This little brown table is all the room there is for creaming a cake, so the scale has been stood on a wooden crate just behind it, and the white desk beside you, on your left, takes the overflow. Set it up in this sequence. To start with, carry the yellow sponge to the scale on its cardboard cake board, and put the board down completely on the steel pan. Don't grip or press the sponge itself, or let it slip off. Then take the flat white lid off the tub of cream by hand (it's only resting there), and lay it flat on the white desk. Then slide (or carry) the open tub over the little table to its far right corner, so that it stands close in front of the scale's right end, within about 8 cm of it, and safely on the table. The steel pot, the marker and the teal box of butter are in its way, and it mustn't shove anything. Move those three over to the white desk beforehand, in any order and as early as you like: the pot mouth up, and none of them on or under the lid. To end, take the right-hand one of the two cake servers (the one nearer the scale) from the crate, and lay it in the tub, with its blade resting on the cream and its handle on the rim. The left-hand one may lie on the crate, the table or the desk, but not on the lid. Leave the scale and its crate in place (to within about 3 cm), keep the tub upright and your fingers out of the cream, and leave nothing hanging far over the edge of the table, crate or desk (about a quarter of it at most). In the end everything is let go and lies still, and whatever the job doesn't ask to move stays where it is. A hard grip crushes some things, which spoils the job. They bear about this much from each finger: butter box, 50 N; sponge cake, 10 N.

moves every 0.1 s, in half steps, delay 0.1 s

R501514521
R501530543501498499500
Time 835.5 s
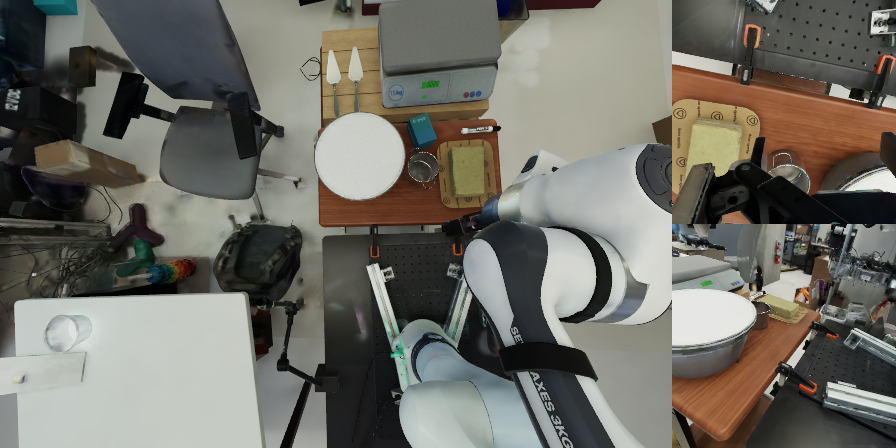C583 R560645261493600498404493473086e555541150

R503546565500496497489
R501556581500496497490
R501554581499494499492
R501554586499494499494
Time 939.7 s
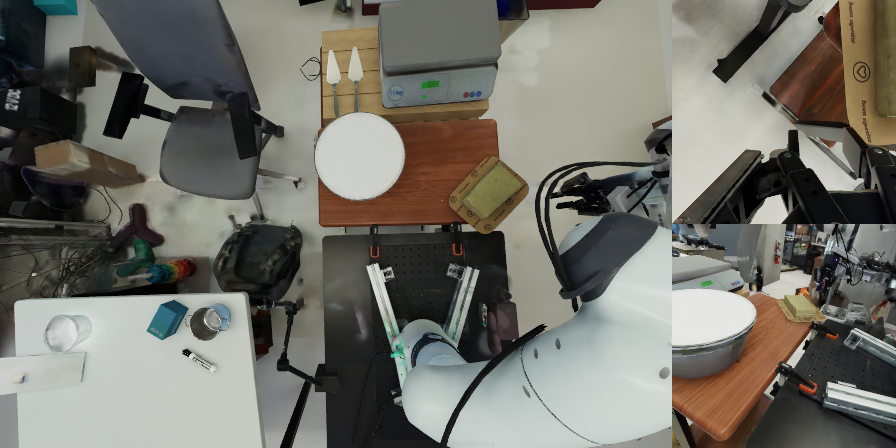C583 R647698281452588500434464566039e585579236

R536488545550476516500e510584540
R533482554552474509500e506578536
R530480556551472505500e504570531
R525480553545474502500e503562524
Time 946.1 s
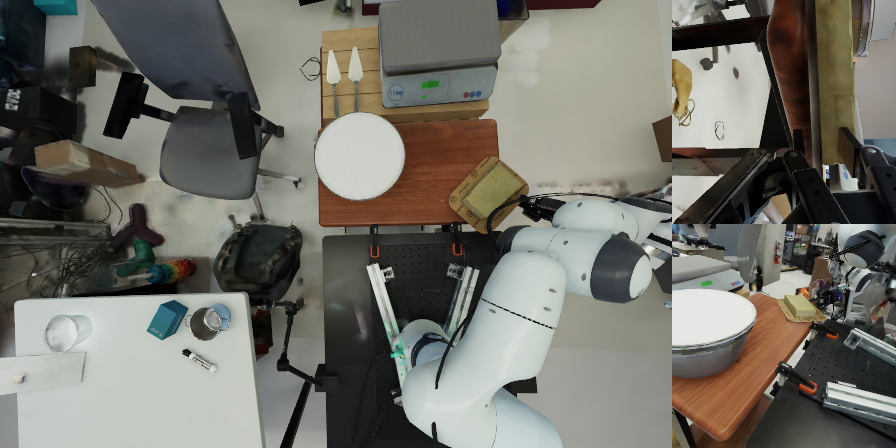C583 R627709285414518548488402515032e595627242

R486504497
R490498498
R493500495500502494468
R493502495500500494468
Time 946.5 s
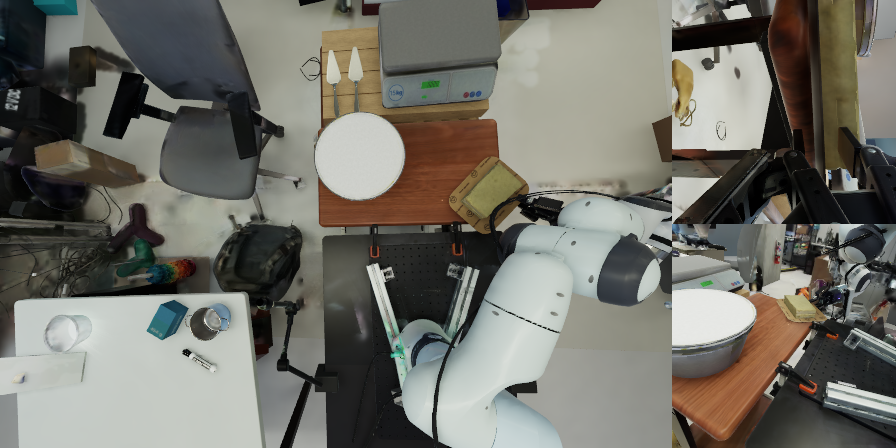C583 R626710285415519548487402515029e595624242

R493502495500500497471
R496500498500500497481
R499500499500500500491
R499496499501500501494
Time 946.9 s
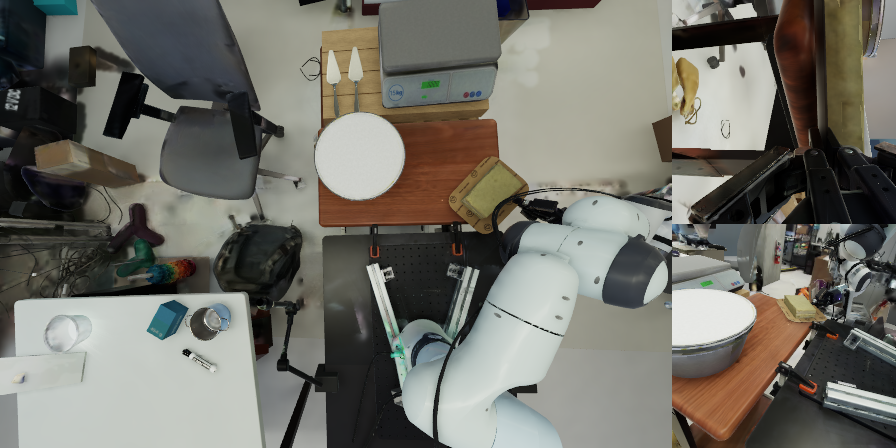C583 R626710285415521549485402515006e595622243

R497496500501500501494
R497496500501500501494
R499496501
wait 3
R499488501
R498480504
R497470506
R497460508e499466501
R495452513e494460503
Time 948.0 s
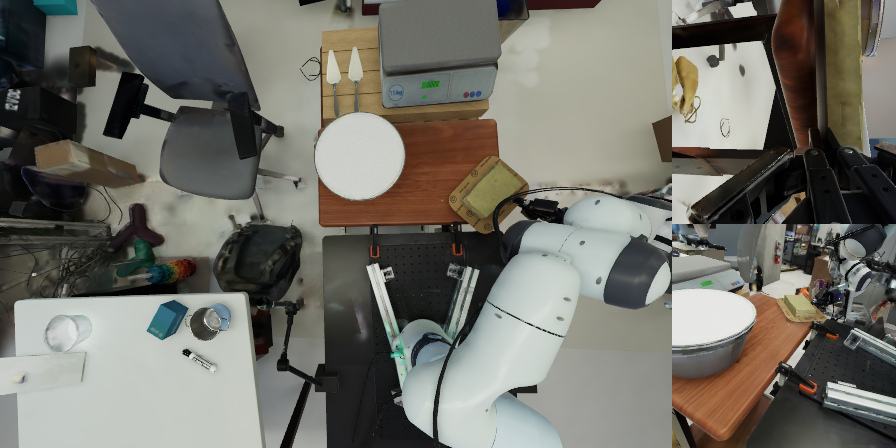C583 R625709285415521549485402515006e595621243

R495446515
R498446518
R496448520
R497460514
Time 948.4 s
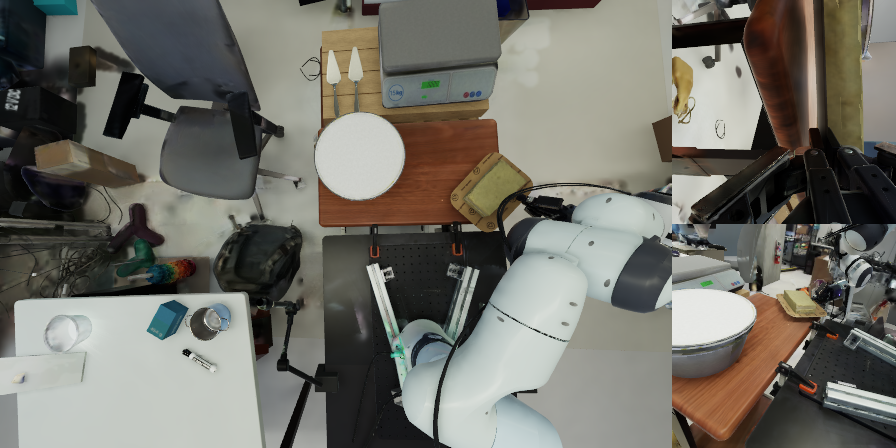C583 R625703287415520548484402513006e594617243

R497472511
R500482506494502503494
R501486504494502503494
R501488504494502503494
